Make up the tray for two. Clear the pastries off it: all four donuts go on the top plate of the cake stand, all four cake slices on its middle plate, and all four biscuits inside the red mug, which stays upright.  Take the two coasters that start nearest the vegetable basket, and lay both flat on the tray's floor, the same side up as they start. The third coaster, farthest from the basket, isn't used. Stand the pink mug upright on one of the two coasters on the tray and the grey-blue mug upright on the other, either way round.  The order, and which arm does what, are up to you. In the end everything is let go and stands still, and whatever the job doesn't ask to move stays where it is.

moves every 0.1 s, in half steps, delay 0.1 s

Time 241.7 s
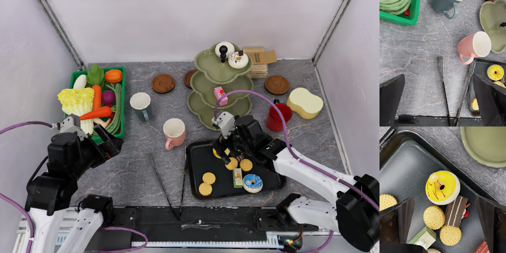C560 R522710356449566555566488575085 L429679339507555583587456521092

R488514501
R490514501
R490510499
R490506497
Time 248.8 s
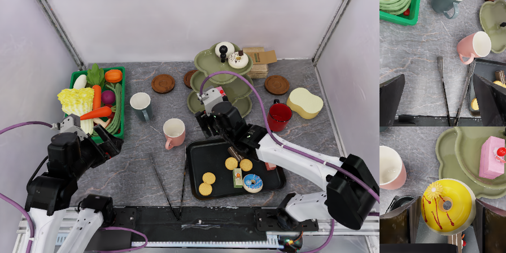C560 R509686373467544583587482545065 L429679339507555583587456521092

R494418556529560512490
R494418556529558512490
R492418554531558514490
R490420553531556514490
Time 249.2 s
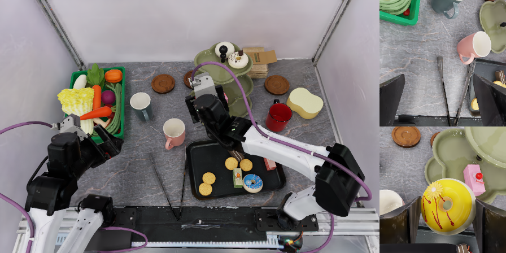C560 R504673380486531594596481521065 L429679339507555583587456521092

R490422553531556516490
R491426551531554514490
R491430549531554514490
R489432545531554514490
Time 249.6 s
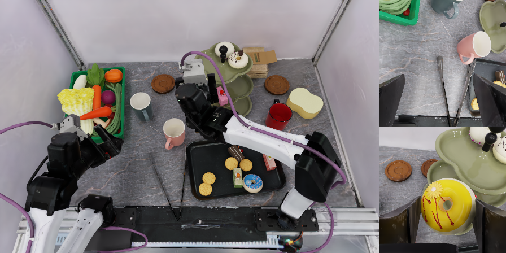C560 R499662388506516598599487496065 L429679339507555583587456521092

R487434543529552512490
R492450534521542509490
R496468524514532505490
R499484516508522501490
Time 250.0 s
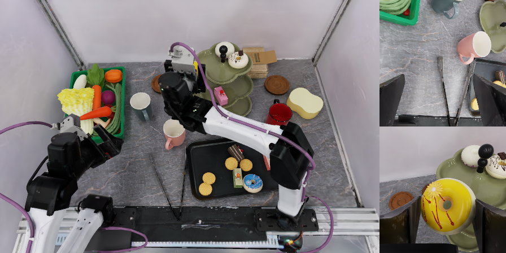C560 R495653394525505597597497475065 L429679339507555583587456521092

R497492512506516498490
R493500512504510496490
R489504511502508496490
R487504513500508496490
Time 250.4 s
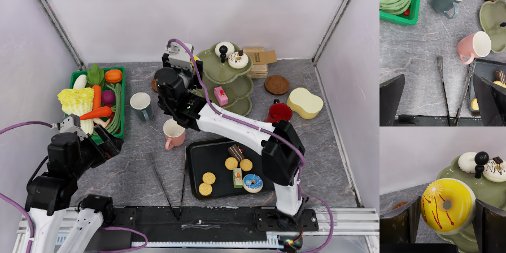C560 R495650396530502595595500470065 L429679339507555583587456521092

R489502513500506496490
R491508509500504496490
R498514504498502494490
R498514504496502494490
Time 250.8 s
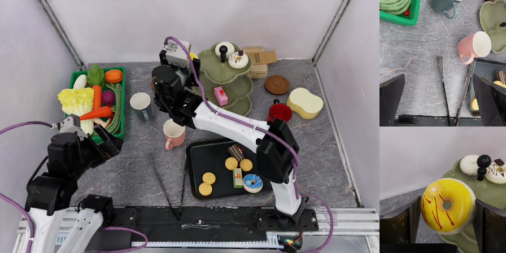C560 R493648397533500595595503467065 L429679339507555583587456521092

R498516504497502492490
R498518504497502492490
R496518504497500492490
R498514502496500494490
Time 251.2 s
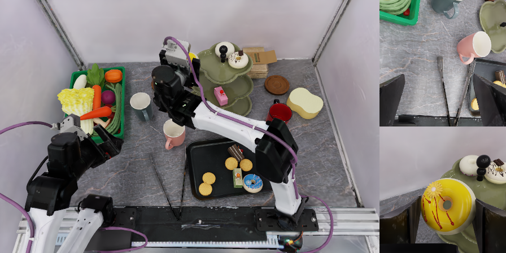C560 R493650398533500594594500467065 L429679339507555583587456521092

R500508500
hold
hold
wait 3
R508512527494498498490
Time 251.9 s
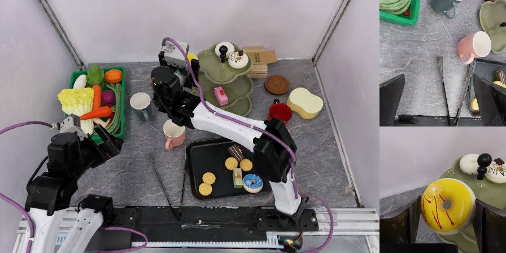C560 R493650398533501594594499467065 L429679339507555583587456521092

R516522555488496497490
R518522561488496499490
R525516578490498503490
R530514584490500503490
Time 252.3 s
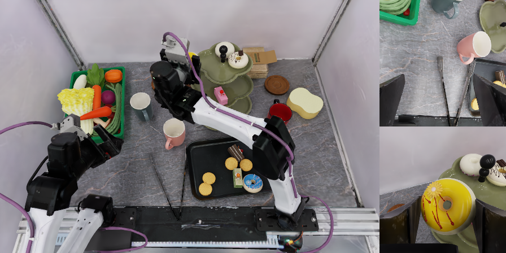C560 R495653404534505594594495466065 L429679339507555583587456521092

R519506569494500506490
R523502574495502508490
R527498576499502510490
R523492568501502512490
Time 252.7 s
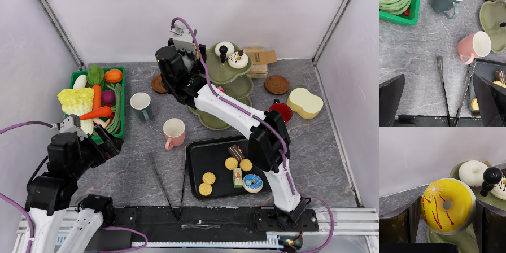C560 R499654414536508593593494465065 L429679339507555583587456521092

R530512556501502510490
R531528540501502508490
R522528526501500508490
R517536517503500508490
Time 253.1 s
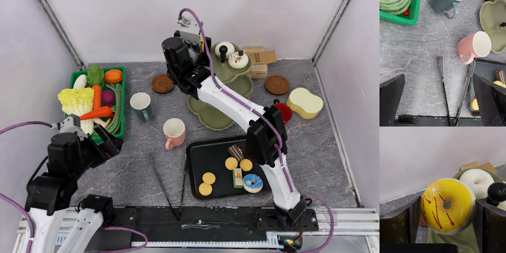C560 R504658421537510592593494463065 L429679339507555583587456521092

R515526511505500510490
R516518507507500511490
R518504505509500513490
R518488505511500513490
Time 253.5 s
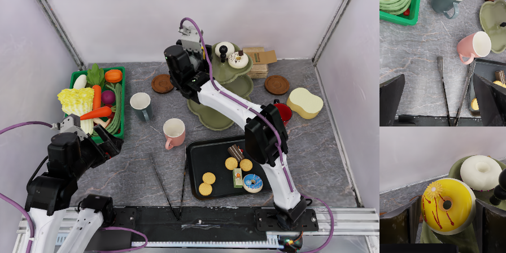C560 R504665422537512592593492464065 L429679339507555583587456521092

R518488505509500511490
R518492505507500509490
R518498505506500506490
R518504505504502506490
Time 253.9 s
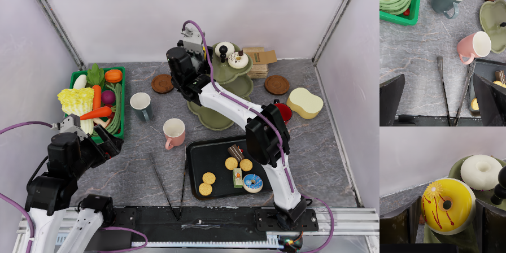C560 R504665422536510593593496464065 L429679339507555583587456521092

R518504505
R518506505
R518508505
R518508505
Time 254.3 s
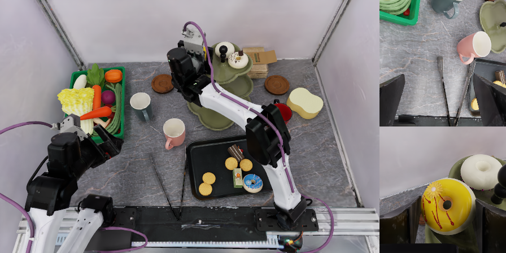C560 R504666422536510593593497464065 L429679339507555583587456521092

R518508505
R518508503
R518508503
R516508503
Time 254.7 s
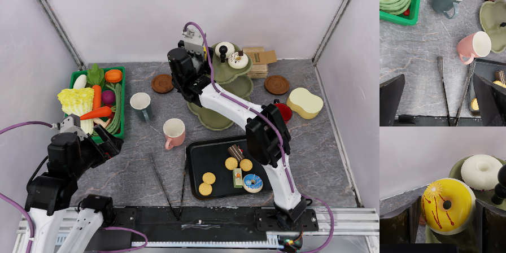C560 R504666422536509593593499464065 L429679339507555583587456521092

R516508503
R512506503498500498514
R502498500500498500514
R496496496500498500512
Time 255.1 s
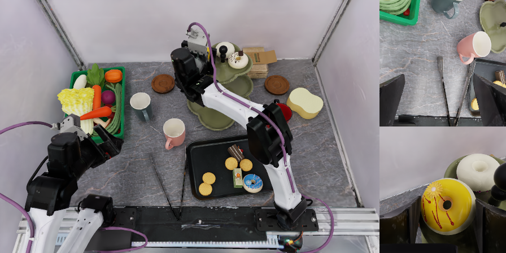C560 R507667423537510592593499462076 L429679339507555583587456521092

R496494498
R496494498
R496494498
R498494498
